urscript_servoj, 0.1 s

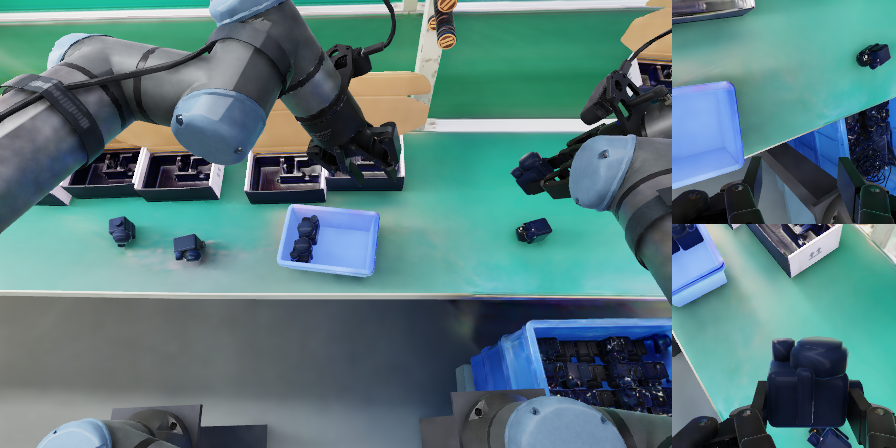R joints -100 -75 -128 -56 119 -59, 385 -380 217, 25 44 -86, 78 -61 -9, 51. L joints -110 -92 -104 -72 62 -6, 379 -108 259, -13 -45 -89, -24 -85 46, 52. Camera 39 -61 772, 45 3 -89, -4 -100 -6
servoj([-1.7476, -1.3156, -2.2392, -0.9724, 2.0807, -1.0315]) # right
rq_move(106) # right
servoj([-1.9187, -1.6061, -1.8141, -1.2634, 1.0899, -0.1004]) # left
rq_move(102) # left

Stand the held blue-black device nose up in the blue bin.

servoj([-1.6643, -1.2310, -2.2522, -0.9906, 2.1736, -1.0625]) # right
rq_move(221) # right
servoj([-1.9441, -1.6522, -1.7171, -1.3007, 0.9745, -0.1058]) # left
rq_move(104) # left
